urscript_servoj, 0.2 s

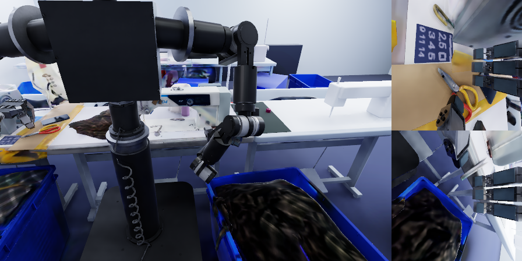R joints 62 -95 -91 -46 56 -102 -24, 145 -434 -6, 26 -7 -96, -11 99 -11, 45, tips -112 -64 131, -109 -113 134, -87 -134 133, -63 -152 125. L joints -106 -18 32 89 67 -113 20, 335 622 61, 7 -6 -100, 80 60 2, 48, tips -112 62 133, -112 117 132, -87 135 131, -65 156 125. Camera -812 -185 621, 87 -10 -49, -11 -99 0
servoj([1.0897, -1.6622, -1.5912, -0.8065, 0.9696, -1.7847, -0.4186]) # right
rq_move(154) # right
set_thumb([-0.112, -0.064, 0.131]) # right
set_index([-0.109, -0.113, 0.134]) # right
set_middle([-0.087, -0.134, 0.133]) # right
set_ring([-0.063, -0.152, 0.125]) # right
servoj([-1.8416, -0.3149, 0.5629, 1.5483, 1.1623, -1.9671, 0.3510]) # left
rq_move(147) # left
set_thumb([-0.112, 0.062, 0.133]) # left
set_index([-0.112, 0.117, 0.132]) # left
set_middle([-0.087, 0.135, 0.131]) # left
set_ring([-0.065, 0.156, 0.125]) # left

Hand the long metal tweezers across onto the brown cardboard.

servoj([1.1558, -1.7326, -1.5330, -0.8379, 1.0063, -1.8161, -0.5104]) # right
rq_move(158) # right
set_thumb([-0.112, -0.065, 0.131]) # right
set_index([-0.109, -0.112, 0.134]) # right
set_middle([-0.086, -0.133, 0.132]) # right
set_ring([-0.062, -0.150, 0.125]) # right
servoj([-1.8347, -0.3255, 0.5592, 1.5395, 1.1583, -1.9730, 0.3527]) # left
rq_move(150) # left
set_thumb([-0.112, 0.063, 0.133]) # left
set_middle([-0.088, 0.135, 0.131]) # left
